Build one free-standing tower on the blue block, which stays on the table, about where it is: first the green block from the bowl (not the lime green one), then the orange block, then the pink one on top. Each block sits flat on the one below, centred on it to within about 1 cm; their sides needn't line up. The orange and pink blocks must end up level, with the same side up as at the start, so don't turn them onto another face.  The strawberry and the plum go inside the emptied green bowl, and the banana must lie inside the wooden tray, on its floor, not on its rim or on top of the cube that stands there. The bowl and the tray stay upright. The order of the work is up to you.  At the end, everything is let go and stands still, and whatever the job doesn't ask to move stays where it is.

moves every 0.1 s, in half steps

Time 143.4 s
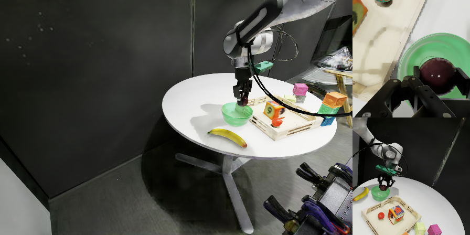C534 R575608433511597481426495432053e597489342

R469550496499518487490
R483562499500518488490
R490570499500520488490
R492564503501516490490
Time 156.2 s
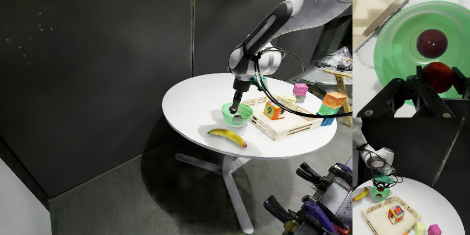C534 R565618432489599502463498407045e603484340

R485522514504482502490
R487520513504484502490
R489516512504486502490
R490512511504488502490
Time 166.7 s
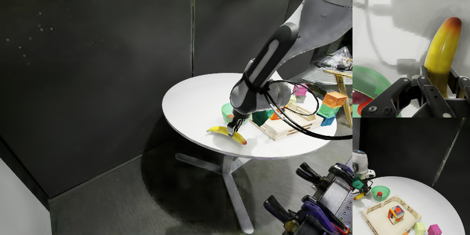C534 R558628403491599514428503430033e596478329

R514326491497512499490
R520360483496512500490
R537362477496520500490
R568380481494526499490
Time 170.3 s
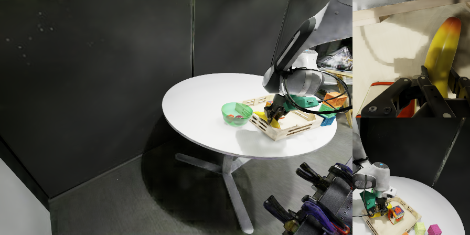C534 R614630424501599515401503485032e610480341

R496508509
R498502508
R497498507
R498498504
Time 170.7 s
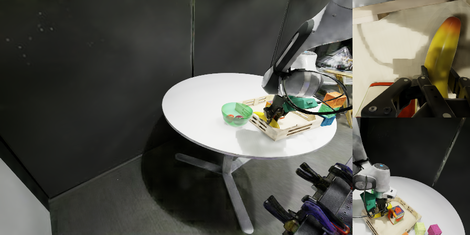C534 R614631425500599515401503485032e610481342

R497498502
R497498502
R497498502
R498498501
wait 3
R500498500500500500514
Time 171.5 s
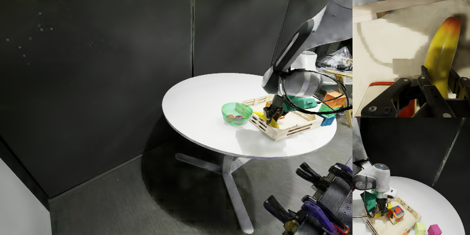C534 R614631425500599515401502485032e610481342

R500498500500500500511
R500498500500500500511
hold
hold
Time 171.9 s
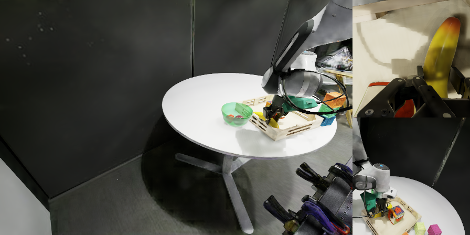C534 R613631426500599515401502485044e610481341

hold
R500466496
R501434490
R506390487
R508356476497504499500
R533352489497510502532
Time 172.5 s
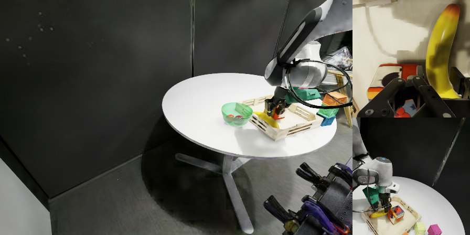C534 R615619429501598518401504485045e611476336

R557362504495514503532
R574400517493516504529
R581432527492516503520
R576456537493514500511
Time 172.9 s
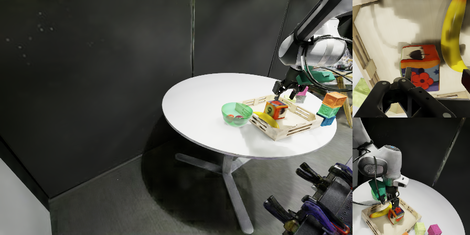C534 R625603434500598518400501492074e616469330

R552476526493510500500
R549484533492508498500
R554490541493508497500
R566490553493510497500
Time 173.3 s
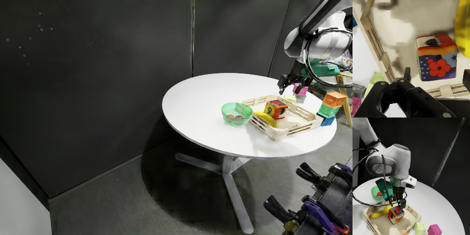C534 R633600440499598518400500497076e619470332

R557494542493508497500
R559494545493508497500
R560494550493508497500
R565492558494508499500
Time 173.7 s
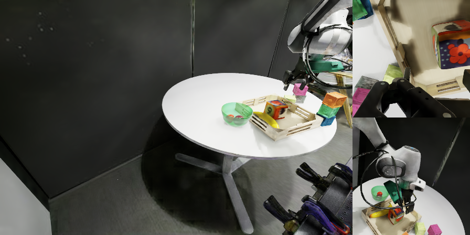C534 R642598448501598518400501501076e620473337

R552496545493506500500
R554496549493508500500
R555496553494508502500
R560494561496510500500
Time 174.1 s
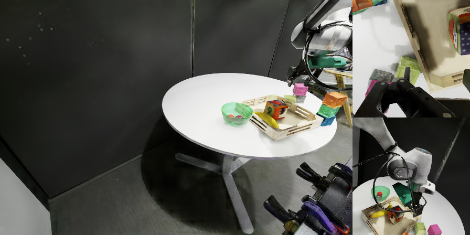C534 R651597455502598518400501505076e623478342

R547496548496508500500
R551498551496508500500
R553498554494508502500
R561496563494510502500
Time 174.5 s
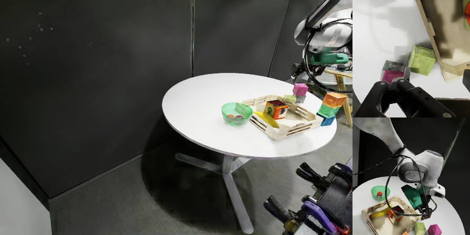C534 R659595463502598517400501509076e625483347

R548498550494508502500
R550500553494508502500
R551504558494510502500
R551504562497510502500
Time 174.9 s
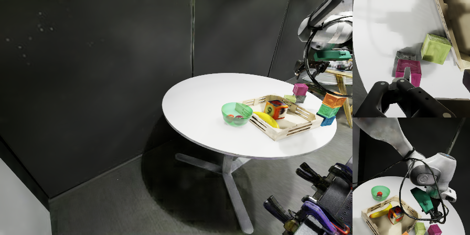C534 R668594470503599517401501512076e629489353

R546506554497510502500
R539514547496510500500
R530520540494510502500
R521522537494510502500
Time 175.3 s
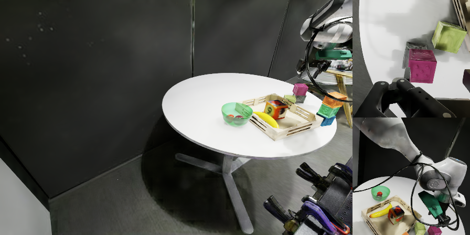C534 R675596477503599517401500515076e634496357

R517520532496508500500
R514518526496508500500
R510514520496506500500
R508510516496506500500
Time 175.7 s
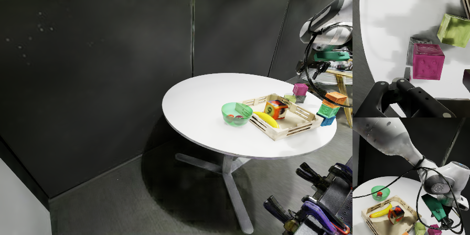C534 R678598480503598517401500516076e636502360

R507508515496506500500
R509508514495508503500
R507508512495508503500
R504506507495506503500
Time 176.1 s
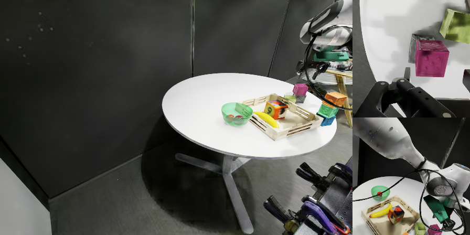C534 R679599482503599517402500518076e638506362

R502504503496506500500
R496502500496504500500
R493502497496504500500
R493500497496504500500
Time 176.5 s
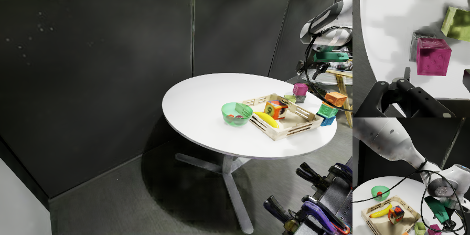C534 R680600483503598517402500518076e639507362

R494500494496504500500
R495500496496504500500
hold
hold
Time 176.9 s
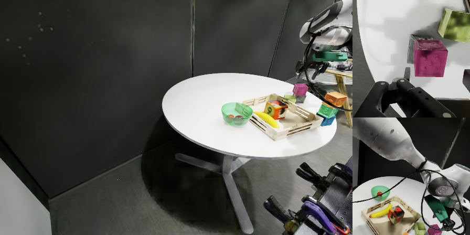C534 R679600483502599516402499520076e639507362

R505500497
R506500498
R508500497
R506500498
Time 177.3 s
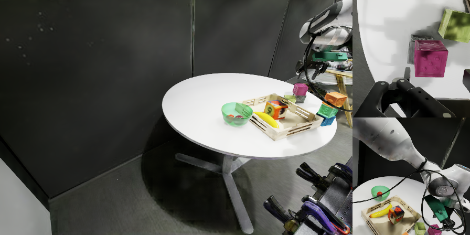C534 R679600483502599515402499520076e639508362

R503500498
hold
hold
hold
R500528504
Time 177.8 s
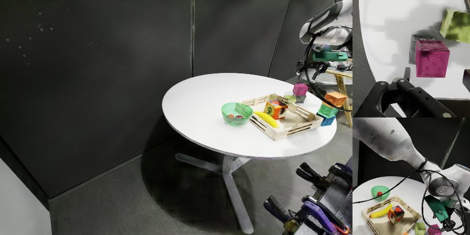C534 R679600483503599515402500520076e639508362

R501558509
R500560512
R501568516
R502564522
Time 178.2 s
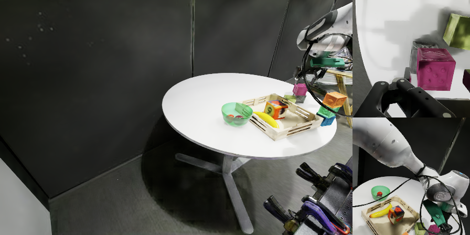C534 R679609482503599512402501520076e639513364

R502552525506500501500
R502542525507500500500
R501526523508500502500
R499516522508500502500
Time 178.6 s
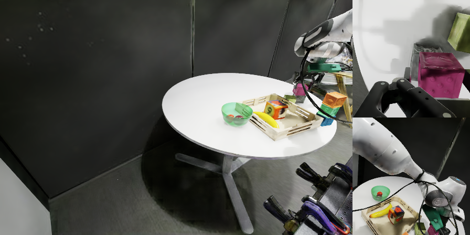C534 R680615483504599512402502519076e640518365

R498506520507500503500
R497502518507500503500
R496502517507500503500
R496502512507500503500
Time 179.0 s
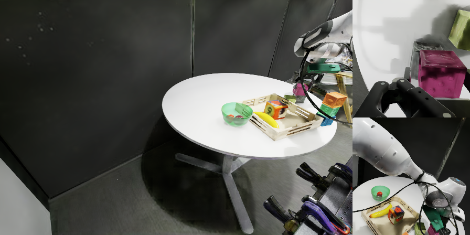C534 R680615484504599513402502519076e641519365

R495502510505500504460
R495502510505500504460
R496502509504500502460
R498500508504500502466
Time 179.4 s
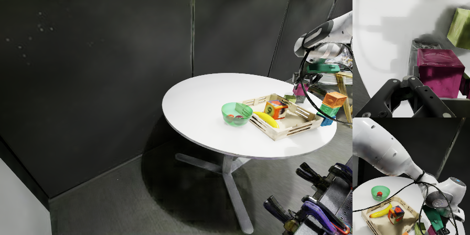C534 R680615485503599514402501519051e641519365

R499500506503500501475
R500502504503500501482
R499502503503500501482
R498502501503500501482
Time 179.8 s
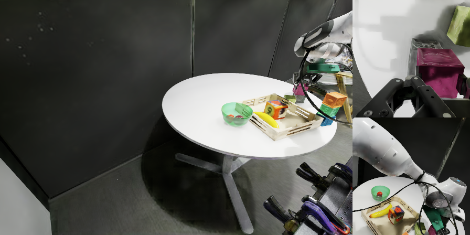C534 R680615485503599515402500519048e642519365

R499472491
R499442479
R497410447
R495386413
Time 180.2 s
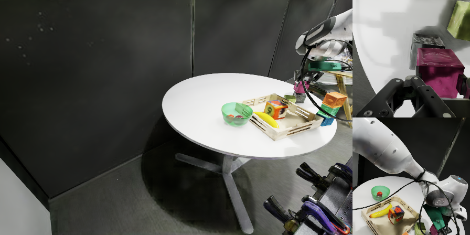C534 R681610486504598518402500520048e641515364

R490378376494498502490
R487406385492498503490
R484416366492498503490
R485434363493498500490
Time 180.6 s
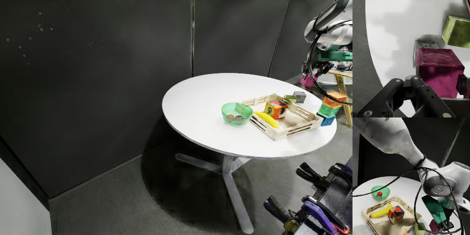C534 R681597476503598518402499521048e637497358

R490442357493498500490
R488444357493496500490
R488442357493496500490
R489442358496496500490
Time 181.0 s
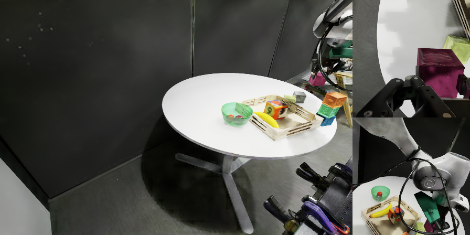C534 R681589460504599517402500521048e634482347

R488444361
R487448359
R486452362496496500490
R484456370497496502490
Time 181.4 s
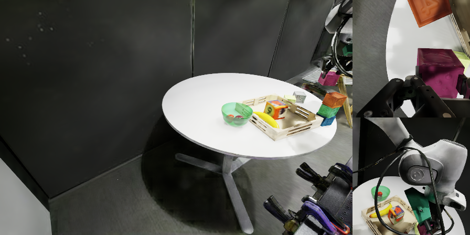C534 R682584448504599516402501521048e633473338

R485464389
R484476404
R486486414
R490494424
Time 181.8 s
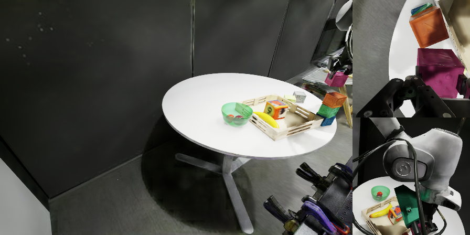C534 R681582438503599516402500521048e634467330

R491496433
R490496440
R492494446
R491492449
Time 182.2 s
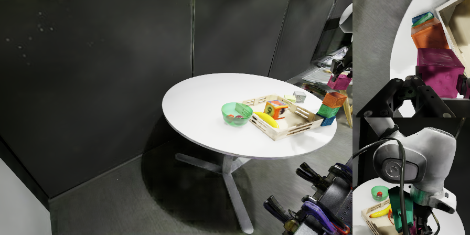C534 R681583433503599516402500521048e635465327

R492492450
R492492450
R492490458
R492490465
